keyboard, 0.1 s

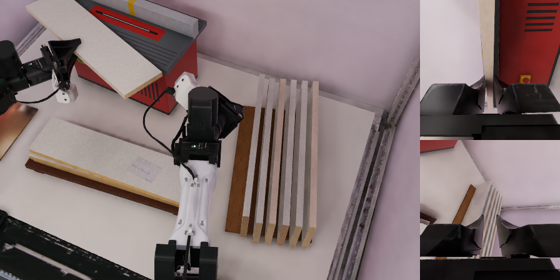R 49 834 673, 23 39 89, 61 -77 18, 26. L -338 831 875, 87 4 50, -3 100 -3, 15. Camera 1073, 0 82 58, 100 0 0

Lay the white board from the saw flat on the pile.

R> x1 L> r6 i1 x15
